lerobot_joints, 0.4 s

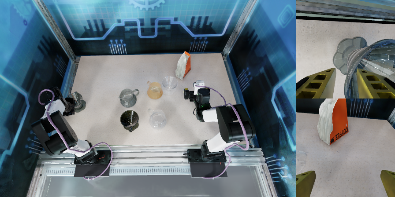R joints 6 89 21 44 9 -3, 381 -289 88, 91 -5 -41, -1 -99 11, 93. L joints 32 84 46 -27 6 -61, 281 461 69, 40 14 -91, 92 0 40, 31. Camera -157 -12 941, 49 2 -87, -1 -100 -2
{"right_j1.pos": 6.0, "right_j2.pos": 88.9, "right_j3.pos": 20.8, "right_j4.pos": 43.6, "right_j5.pos": 9.0, "right_j6.pos": -3.2, "right_grip.pos": 100, "left_j1.pos": 32.2, "left_j2.pos": 83.8, "left_j3.pos": 45.7, "left_j4.pos": -27.3, "left_j5.pos": 5.7, "left_j6.pos": -61.1, "left_grip.pos": 33}

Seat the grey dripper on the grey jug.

{"right_j1.pos": 6.0, "right_j2.pos": 88.9, "right_j3.pos": 20.8, "right_j4.pos": 43.6, "right_j5.pos": 9.0, "right_j6.pos": -3.2, "right_grip.pos": 100, "left_j1.pos": 32.2, "left_j2.pos": 83.5, "left_j3.pos": 46.1, "left_j4.pos": -28.0, "left_j5.pos": 5.7, "left_j6.pos": -61.1, "left_grip.pos": 0}
